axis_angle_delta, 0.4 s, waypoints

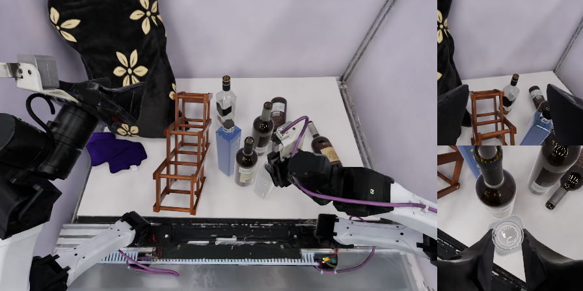R 157 -115 274, 74 43 -51, 51 -86 1, 30. L 204 212 538, 93 -34 17, -37 -91 21, 84. Camera -112 13 853, 49 3 -87, 1 -100 -3

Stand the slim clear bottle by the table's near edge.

right position: 3.1 -14.1 5.4; rotation: -0.37 0.10 -0.92 22.1; gripper: 0.0
left position: 0.0 0.0 0.0
